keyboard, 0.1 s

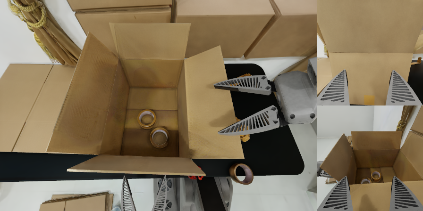R 158 312 132, -79 61 8, 9 -1 100, 119. L -47 496 -46, -1 15 99, 100 0 1, 120. Camera 698, 0 91 40, 100 0 0

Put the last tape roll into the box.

R> d12 r1 s9 k1 L> x1
